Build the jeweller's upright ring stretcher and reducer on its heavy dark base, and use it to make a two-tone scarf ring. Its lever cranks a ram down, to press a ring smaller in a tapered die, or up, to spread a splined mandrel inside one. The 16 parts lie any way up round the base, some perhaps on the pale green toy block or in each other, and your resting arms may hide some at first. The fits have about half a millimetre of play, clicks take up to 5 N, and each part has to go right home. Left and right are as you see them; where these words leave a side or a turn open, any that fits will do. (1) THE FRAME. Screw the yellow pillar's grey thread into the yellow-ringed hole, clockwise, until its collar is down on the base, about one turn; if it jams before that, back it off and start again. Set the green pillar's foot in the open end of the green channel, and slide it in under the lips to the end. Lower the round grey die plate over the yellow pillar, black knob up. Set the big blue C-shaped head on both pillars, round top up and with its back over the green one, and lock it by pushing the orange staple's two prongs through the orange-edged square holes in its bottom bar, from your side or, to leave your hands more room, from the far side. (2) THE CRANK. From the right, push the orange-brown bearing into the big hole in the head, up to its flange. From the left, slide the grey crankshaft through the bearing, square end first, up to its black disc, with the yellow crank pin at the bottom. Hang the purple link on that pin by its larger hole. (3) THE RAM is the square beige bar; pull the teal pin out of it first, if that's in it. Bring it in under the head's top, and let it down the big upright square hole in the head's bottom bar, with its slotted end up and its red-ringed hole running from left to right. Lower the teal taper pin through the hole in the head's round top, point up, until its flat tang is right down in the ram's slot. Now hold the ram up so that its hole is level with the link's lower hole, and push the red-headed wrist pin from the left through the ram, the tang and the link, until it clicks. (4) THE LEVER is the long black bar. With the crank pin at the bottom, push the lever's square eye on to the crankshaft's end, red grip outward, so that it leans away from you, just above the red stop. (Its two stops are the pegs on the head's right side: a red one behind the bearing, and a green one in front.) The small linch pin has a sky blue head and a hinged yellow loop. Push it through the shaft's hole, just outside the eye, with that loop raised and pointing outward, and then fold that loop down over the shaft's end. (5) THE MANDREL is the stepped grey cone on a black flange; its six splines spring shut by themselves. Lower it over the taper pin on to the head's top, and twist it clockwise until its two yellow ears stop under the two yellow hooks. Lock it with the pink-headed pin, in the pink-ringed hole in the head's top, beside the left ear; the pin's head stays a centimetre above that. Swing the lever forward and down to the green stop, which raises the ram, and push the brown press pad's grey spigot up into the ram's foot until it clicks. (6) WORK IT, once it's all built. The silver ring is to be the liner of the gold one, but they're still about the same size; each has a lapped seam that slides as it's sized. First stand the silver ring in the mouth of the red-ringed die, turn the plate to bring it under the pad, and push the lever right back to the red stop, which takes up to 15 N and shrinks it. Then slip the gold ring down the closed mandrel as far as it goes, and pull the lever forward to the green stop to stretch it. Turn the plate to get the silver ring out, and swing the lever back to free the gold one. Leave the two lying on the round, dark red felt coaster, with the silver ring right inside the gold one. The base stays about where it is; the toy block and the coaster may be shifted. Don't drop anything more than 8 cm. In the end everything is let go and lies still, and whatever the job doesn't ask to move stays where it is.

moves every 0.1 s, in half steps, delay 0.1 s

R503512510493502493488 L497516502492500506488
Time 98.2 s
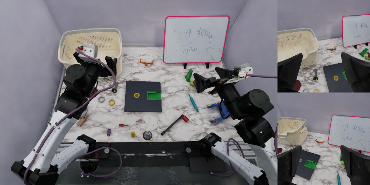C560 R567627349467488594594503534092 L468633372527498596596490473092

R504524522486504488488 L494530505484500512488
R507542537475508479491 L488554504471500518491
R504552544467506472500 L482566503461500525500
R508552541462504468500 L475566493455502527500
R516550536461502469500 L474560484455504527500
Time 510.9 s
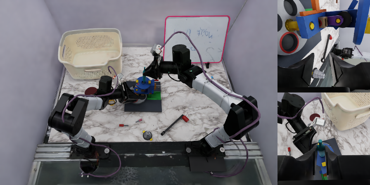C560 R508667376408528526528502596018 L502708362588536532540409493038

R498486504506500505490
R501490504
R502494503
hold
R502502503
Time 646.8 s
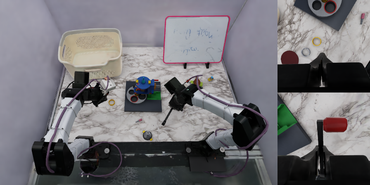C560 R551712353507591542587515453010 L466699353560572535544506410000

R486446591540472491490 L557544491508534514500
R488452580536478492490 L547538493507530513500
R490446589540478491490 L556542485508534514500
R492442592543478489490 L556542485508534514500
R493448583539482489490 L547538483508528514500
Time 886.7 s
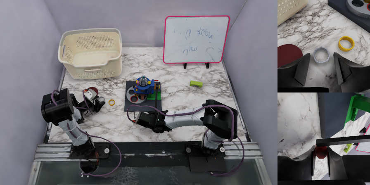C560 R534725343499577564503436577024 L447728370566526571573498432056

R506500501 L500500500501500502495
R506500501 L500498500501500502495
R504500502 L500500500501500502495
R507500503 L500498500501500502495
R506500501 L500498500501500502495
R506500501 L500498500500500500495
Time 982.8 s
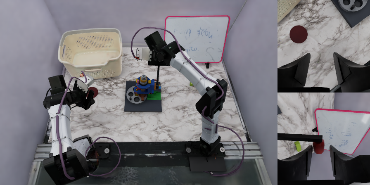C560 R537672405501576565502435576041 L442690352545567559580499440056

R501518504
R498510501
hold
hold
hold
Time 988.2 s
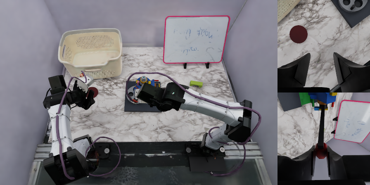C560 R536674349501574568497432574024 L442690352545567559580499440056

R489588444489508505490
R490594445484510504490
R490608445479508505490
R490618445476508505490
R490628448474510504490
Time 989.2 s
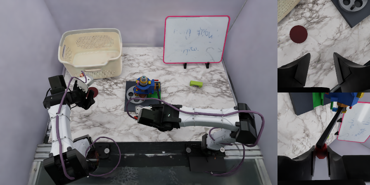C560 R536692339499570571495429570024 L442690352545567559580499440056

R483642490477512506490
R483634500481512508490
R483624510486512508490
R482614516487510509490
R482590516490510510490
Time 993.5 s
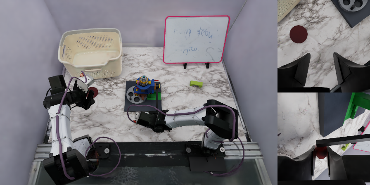C560 R535723343502577563500437577024 L442690352545567559580499440056

R494504499
R497504500
R497504500
hold
hold
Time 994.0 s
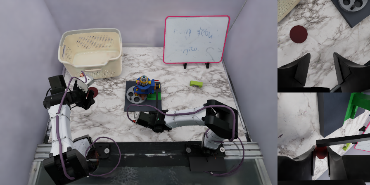C560 R535723343502578563502437578024 L442690352545567559580499440056

hold
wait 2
L514512517500506500495
L530524535501512502495
L548536549503514500495
L555548559503514500495
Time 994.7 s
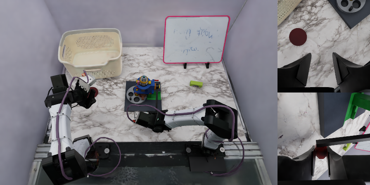C560 R535723343502578563502437578024 L446690355549566557576500435051

L551554557501510502495
L554554555503508500495
L559548551507506500495
L561548547506506498495
L565548539506506498495
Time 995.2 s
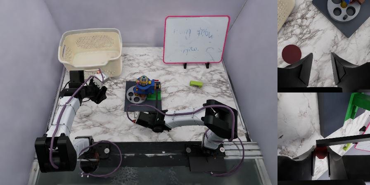C560 R535723343502578563502437578024 L460700363555567550568499426042

L568546537508506497495
L568544530508504497495
L572544522506504495495
L573542519506504495495
L569540514506504495495
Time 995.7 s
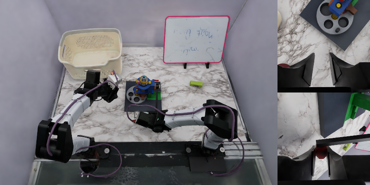C560 R535723343502578563502437578024 L475707367561565546561499421034

L548530512506500495500
L537524508506498495500
L531522505506498495500
L530524501
L529526496502500496500
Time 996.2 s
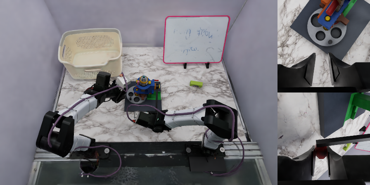C560 R535723343502578563502437578024 L485710367564562545557499418031

L522524496
L516522498
L513522498502498499500
L513522498
L512524496
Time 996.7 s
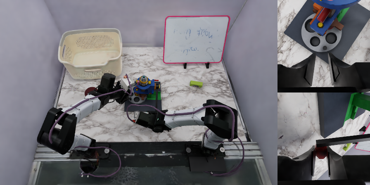C560 R534723343501578563502437578024 L490711367566561544556499417031

L509524496500498500500
L505522497
L499518498
L494518499
L495518496
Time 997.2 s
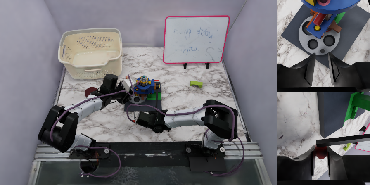C560 R534723343501578563502437578024 L491712367567560544555499417031

L495518496
L495518496
L495516496
L497508500
hold
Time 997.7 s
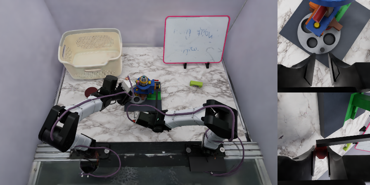C560 R534723343501578563502437578024 L491714366566561544556499417031

hold
hold
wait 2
L507510503
L511518505
L512518506
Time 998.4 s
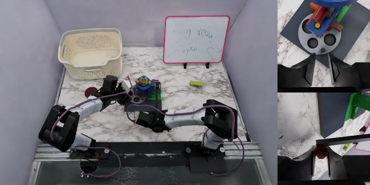C560 R534723343501578563502437578024 L492715366566561544556499417031

L510516507
L510510510
L511508512505500497500
L509510509
L506510508
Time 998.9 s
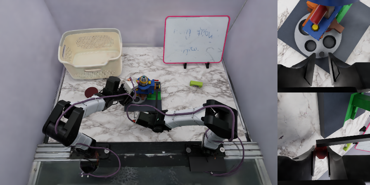C560 R534723343501578563502437577024 L493719367566561544556499417031

L505510506
L502508506
L502504503
L501500504
L501496504
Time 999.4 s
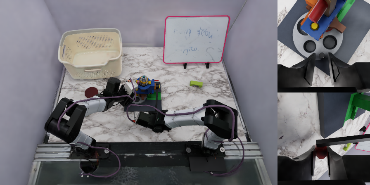C560 R534723343501578563502437577024 L494721368566560544556499417031

L502498503
L501498502500500500495
L501500502500500500495
L493500510500506500495
L484498519500514500495
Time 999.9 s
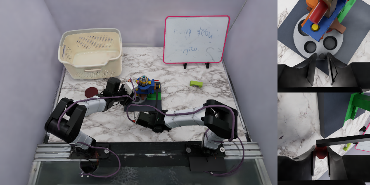C560 R534723343501578563502437578024 L494721368566560544556499417026

L483496524500524500495
L485488530503532500495
L488490528503536500495
L489490533504536502495
L488490535505536504495
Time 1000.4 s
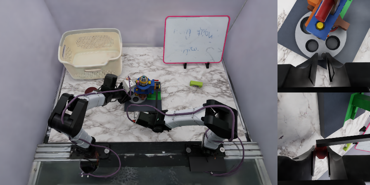C560 R534723343501578563502437578024 L491722371573560533544497410019

L491490536505538504500
L493490532506538501500
L497490530504538499500
L497490524504534499500
L500490520503528498500
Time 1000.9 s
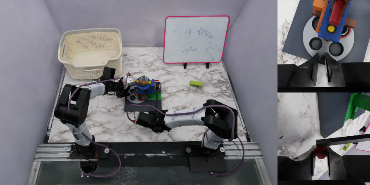C560 R534723343501578563502437578024 L491722378577560520526498404016

L500490517503524498500
L502490516503518498500
L506490518503512498500
L507490520503508498500
L506488518503506498500
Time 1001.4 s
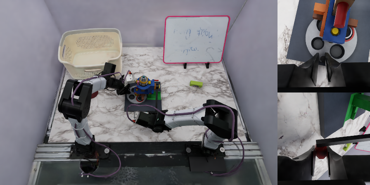C560 R534723343501578563502437578024 L492722380579560513518498402016

L503490515502506499500
L503490510
L501490509
L500490507
L500490507
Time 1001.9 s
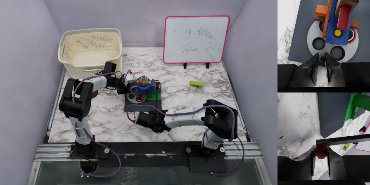C560 R534723343501578563502437578024 L492722381579559512517497402016

L500490507
L500490507
L499490506
L499490506
L501490504
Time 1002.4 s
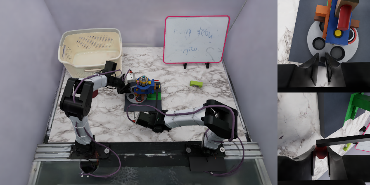C560 R534723343501578563502437578024 L492721381579560511515497401016

L501490504
L501492504
L501492504
L501492504
L501494504
L501494504
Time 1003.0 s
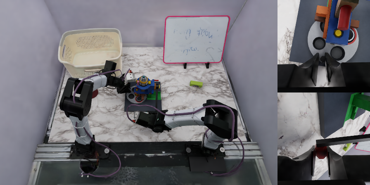C560 R534723343501578563502437578024 L492721381580560511515497401016

L500494503
L501496502
L501496502
L501496502
L501496502
L501496502
L501496502
L501496502
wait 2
L500498500502500499495
L500498500502500499495
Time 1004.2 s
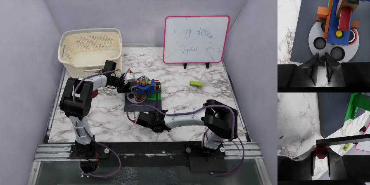C560 R534723343501578563502437578024 L492721382580559511515498401015

L500500500501500502495
hold
hold
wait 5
L503500505
L509500513500500500500
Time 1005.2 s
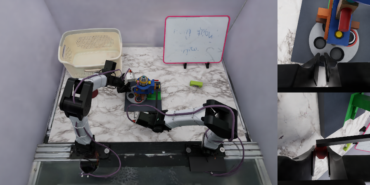C560 R534723343501578563502437578024 L493720382580559511515498401012

L514500519
L520500525
L524502527499500496500
L525506524
L524510520497498495500
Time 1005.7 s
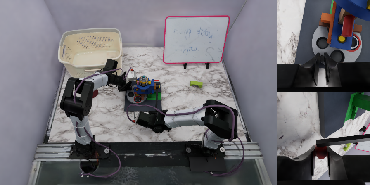C560 R534723343501578563502437578024 L494719384580559513515500401012

L526508519
L528508519
L528508519
L526508516498502494500
L522508514497502495500
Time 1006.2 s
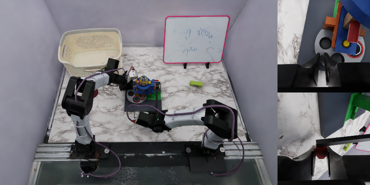C560 R534723343501578563502437578024 L496719386579559514517501401012

L517508510497502495500
L516508508497502495500
L515508507497502495500
L516508506497502495500
L513508505497502495500
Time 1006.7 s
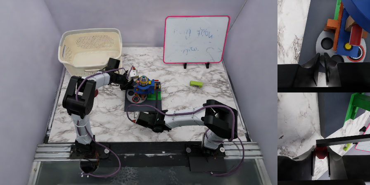C560 R534723343501578563502437578024 L497720387580559514517500401012

L510504503
L507502500
L505502497
L504502495
L500502497
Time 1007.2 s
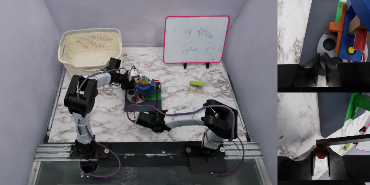C560 R534723343501578563502437578024 L498720388581558513517499401012

L500502497
L499502496
L499502496
L499502496
L499502496
L501502494
L499502496498502501514
L499502496498502501514
L498502497498500501512
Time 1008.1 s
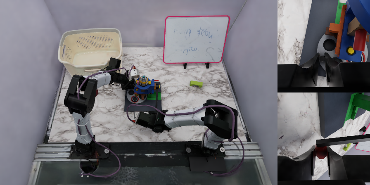C560 R534723343501578563502437578024 L499719388582556513516500401025

L495508494
L495512494
L495510494
L494510495
L494510495
L494510495
L495510494
L494510495
L494510495
L494510495
L495508494
